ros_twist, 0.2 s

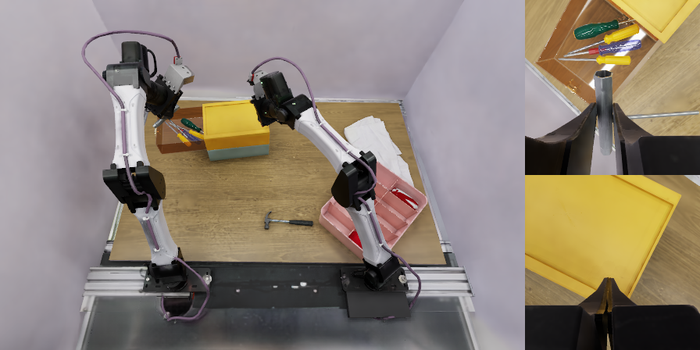R 503 51 195, 62 44 -65, 58 -82 0, 0. L 452 328 279, 49 -28 -83, -70 -69 -18, 15. Camera -156 50 961, 49 -1 -87, 0 -100 1

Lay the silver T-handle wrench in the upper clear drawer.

right_twist: {linear: {x: 0.000, y: 0.000, z: 0.000}, angular: {x: 0.00, y: 0.00, z: 0.00}}
right_gripper: {position: 0.000}
left_twist: {linear: {x: 0.163, y: 0.062, z: -0.146}, angular: {x: -0.08, y: -0.04, z: 0.26}}
left_gripper: {position: 0.000}
